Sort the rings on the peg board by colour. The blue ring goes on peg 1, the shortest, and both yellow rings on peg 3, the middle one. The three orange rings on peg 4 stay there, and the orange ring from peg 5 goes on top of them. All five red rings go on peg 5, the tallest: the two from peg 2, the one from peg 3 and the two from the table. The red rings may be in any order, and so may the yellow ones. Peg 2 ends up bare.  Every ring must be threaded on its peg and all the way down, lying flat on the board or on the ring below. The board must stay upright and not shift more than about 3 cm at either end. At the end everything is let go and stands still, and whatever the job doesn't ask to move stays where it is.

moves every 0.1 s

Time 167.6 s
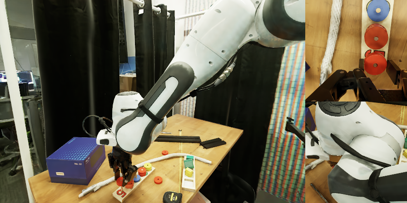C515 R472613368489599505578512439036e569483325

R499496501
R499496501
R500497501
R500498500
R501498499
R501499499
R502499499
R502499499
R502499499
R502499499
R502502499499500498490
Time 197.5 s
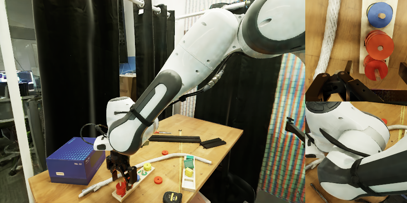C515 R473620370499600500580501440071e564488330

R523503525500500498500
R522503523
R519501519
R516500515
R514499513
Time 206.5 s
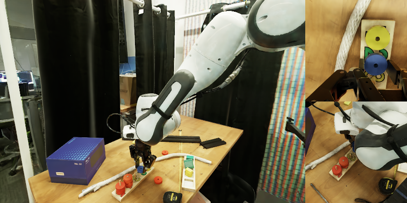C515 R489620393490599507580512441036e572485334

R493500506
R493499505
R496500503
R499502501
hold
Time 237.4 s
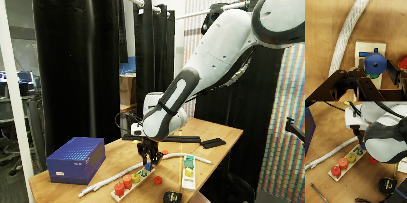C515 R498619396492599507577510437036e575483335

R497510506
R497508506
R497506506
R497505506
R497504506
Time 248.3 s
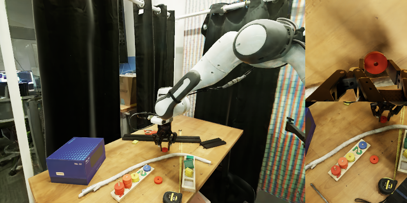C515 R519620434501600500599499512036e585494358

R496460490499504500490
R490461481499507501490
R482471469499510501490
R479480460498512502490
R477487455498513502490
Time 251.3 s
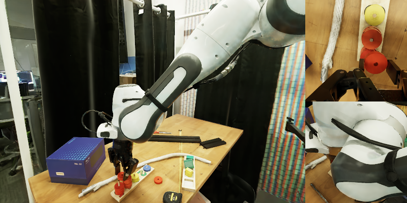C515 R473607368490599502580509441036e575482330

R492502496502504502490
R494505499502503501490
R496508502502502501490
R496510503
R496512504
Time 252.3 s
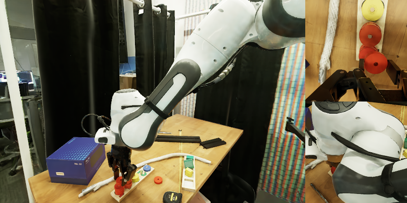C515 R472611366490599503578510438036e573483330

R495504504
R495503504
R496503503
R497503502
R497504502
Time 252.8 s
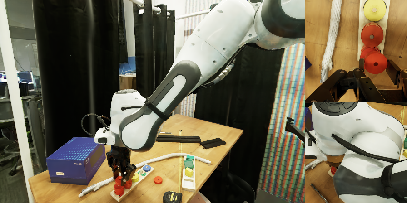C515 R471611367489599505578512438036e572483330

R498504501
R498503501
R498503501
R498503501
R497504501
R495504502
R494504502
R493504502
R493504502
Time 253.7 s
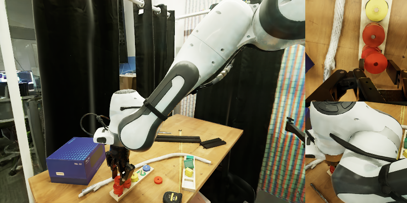C515 R470611367488599505578512438036e572484331

R494504502
R495505501
R496505501
R497506501
R501506499
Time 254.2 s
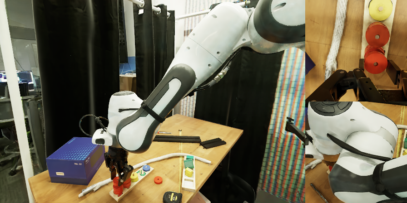C515 R469613368489599505578512438036e570485332

R503502498
R502501499499500498490
R502501499499500496490
R501500499499500496490
R504499499498501496490
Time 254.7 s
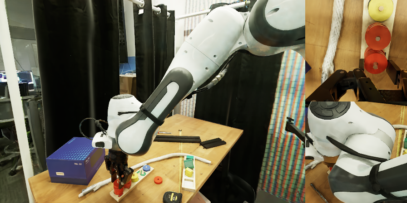C515 R469616368490599504578510438036e569486333

R507500499498501496490
R508500498498500496490
R509502498498500495490
R509503498497500494490
R509503498498500494490
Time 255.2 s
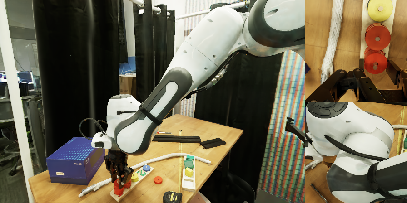C515 R469616368492600504578509438036e569487333

R509503498498500495490
R509503498498500496490
R509503498498500496490
R509503498498500496490
R509503498498500496490
R509503498498500496490
R509503498498500496490
R509500498498500496514
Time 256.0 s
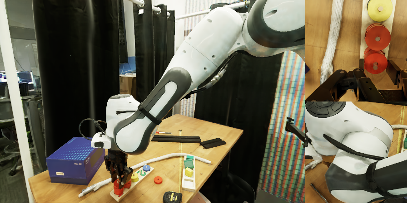C515 R469616368492600503578508438036e568487333

R509496498498500496512
R509495498498500496535
R506492498498500497527
R505487498499500498522
R504482498499500498518
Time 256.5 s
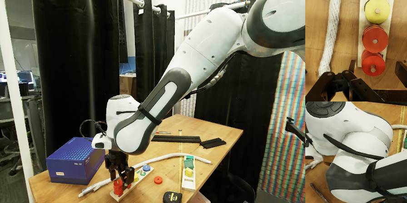C515 R470616368494600503578507438065e569487333

R511477501499500498509
R517471503498500497500
R531473508498500497500
R543477512498500497500
R548483511497499497500
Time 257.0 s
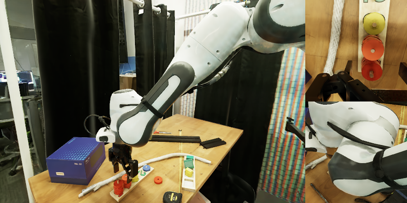C515 R475612372495600504577506436071e572484332

R553486511497498497500
R555487510497498497500
R556487510497498498500
R546487505497498498500
R546487506497498499500
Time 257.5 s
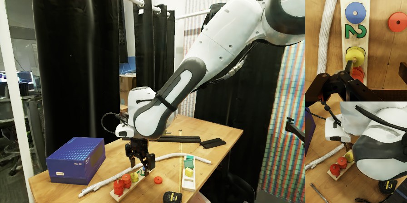C515 R491612380499600502576502436071e579480332

R546487506498498499500
R549487508498498499500
R546488507498498500500
R541488506498498500500
R529496500498497501500
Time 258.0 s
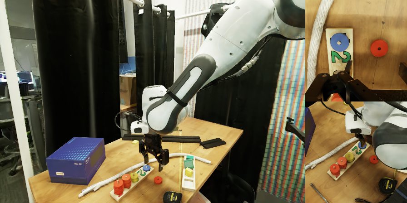C515 R505612385501600501576500435071e584478331

R518504496499497501500
R510515493499497501500
R507520493
R505519495
R504518497
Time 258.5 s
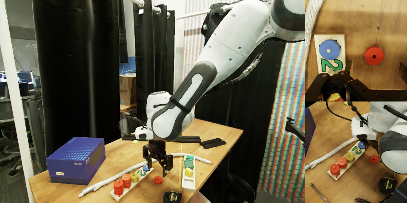C515 R508619384501600500577499436071e583479333

R503515498
R502512499
R502509498
R502506498
R501502498
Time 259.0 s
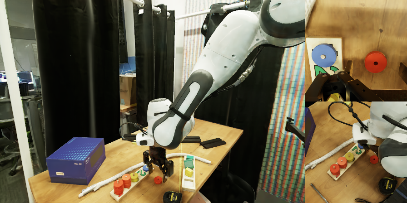C515 R508625384501600500577499436071e580481336

R501501499
R501501499
R501503499
R501502499
hold
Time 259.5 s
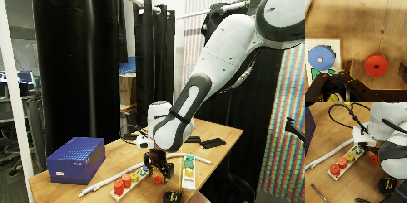C515 R508628384501600500578499437071e579483338

R501497499
R500495499
R500494499
R500494499
R501494500
R501494500
R502495500
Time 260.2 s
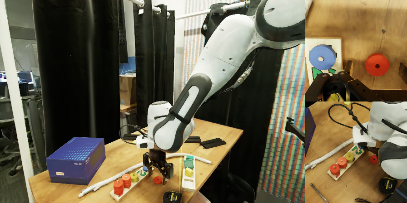C515 R508627384500600500578500437071e579483337

R502497499
R503499498
R503500497
R504500497
R503500498
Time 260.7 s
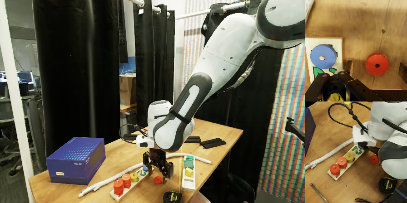C515 R508627384500600500578500437071e579482337

R502500498
hold
hold
hold
hold
hold
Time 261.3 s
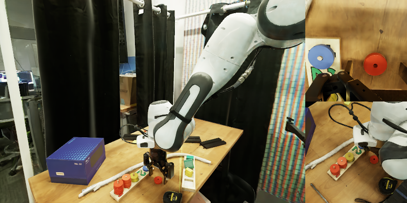C515 R508627384501600500578499437071e580482337

R500500500500500501480
R500500500500500501480
R500500500500501501460
R499500500500501501466
R499500500500501501475
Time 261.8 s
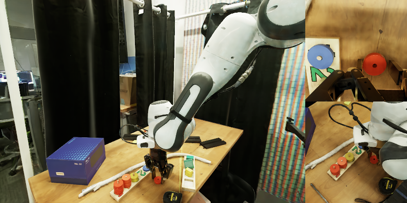C515 R508627384501600500578499438039e580482337

R499500500500501501484
R500497499499501500489
R502493498499501499489
R502484499499500499489
R502475499
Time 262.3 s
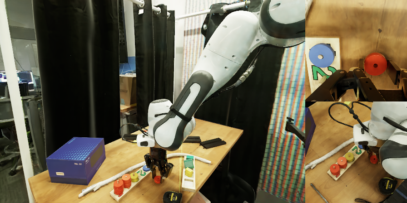C515 R508625384501600500578499437036e581481336

R502468499
R502464499
R495463496500500500490
R488463492
R475471487500500502490
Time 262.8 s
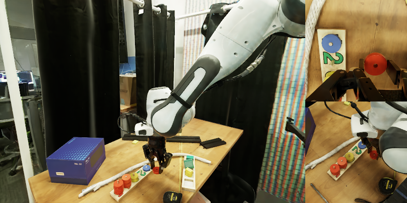C515 R506612383500600500578501437036e585477330

R465478484500500502490
R461484484501500502490
R456492484501502502490
R454496484501502502490
R451501485501502503490
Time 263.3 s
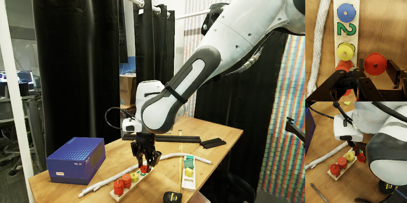C515 R493606375495600502579505439036e584476327

R461504491
R459507493501502502490
R457507494502503502490
R454507493502503503490
R460507495502502502490
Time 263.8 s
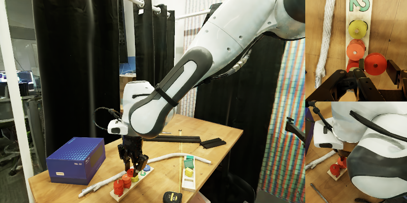C515 R481605369492600502578508438036e580478327

R463508496502502502490
R467508499502502502490
R469507499502502502490
R475507501502502502490
R481510503502502501490
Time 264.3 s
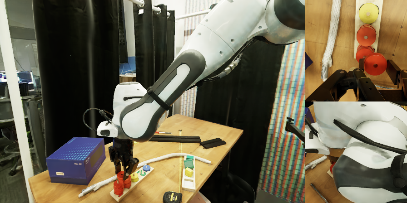C515 R474605367489599503578510439036e576480328

R485513504502502501490
R488516505
R489517505
R489518505
R490517506
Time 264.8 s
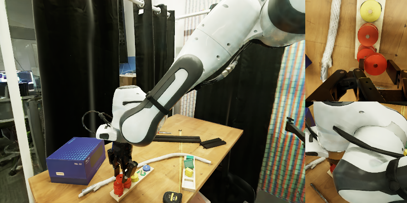C515 R473608366489599503578511439036e575481330

R490516506
R490513506
R490510506502502500490
R490508506502502500490
R490507506502502500490
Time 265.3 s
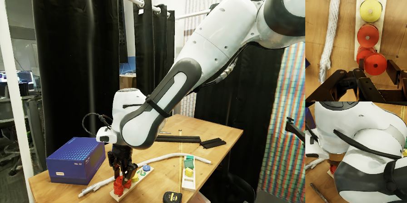C515 R473610366489599503578510439036e574482330

R491507506502502500490
R491507506502503500490
R492507505
R494505503
R496503502
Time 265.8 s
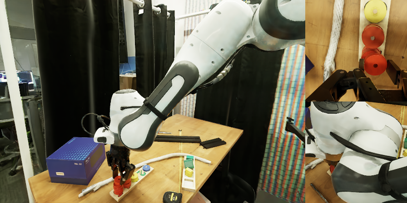C515 R470611368489599505577512437036e572484331

R499504501
R500504500
R501504499
R502504499
R500503500
R498503500
R497503501
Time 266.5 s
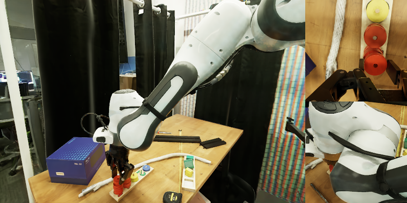C515 R469611368489599505577512437036e571484331

R497503501
R498503501
R497499501
R497496501
R498497500
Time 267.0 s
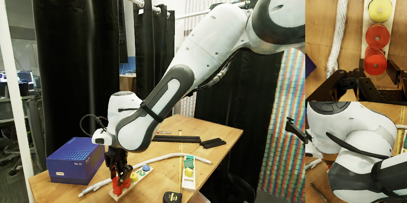C515 R468613369489599505577512437036e570485332

R499497500
R499498500
R502499499
R505501498
R505502498498499497490
R505504498497500494490
R505504498497500494490
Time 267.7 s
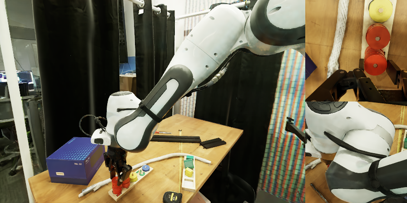C515 R468613369490599504577511437036e569486332

R505503498498500495490
R505503498498500496490
R505503498498500497490
R505503498498500497490
R505503498498500497490
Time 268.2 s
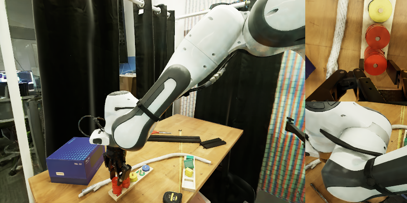C515 R468613369492600504577509437036e569486333

R505503497
R505503497
R505503498
R505503498
R505499497499500498514
